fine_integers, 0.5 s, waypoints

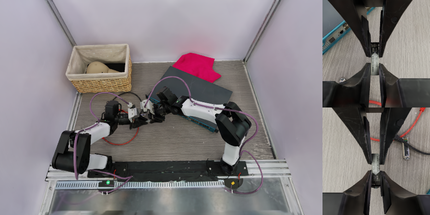R 241 82 97, -7 78 -62, 99 13 5, 13. L 237 109 93, 15 -96 -25, -99 -14 -5, 12. Camera -174 6 951, 50 2 -87, -1 -100 -3
24051,8166,9654,-15511,-18021,-8022,1266,23683,10863,9296,14894,-13466,12139,1230

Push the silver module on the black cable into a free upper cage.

24048,7766,9254,-15650,-18096,-7928,0,23683,10863,9496,14894,-13466,12139,2580
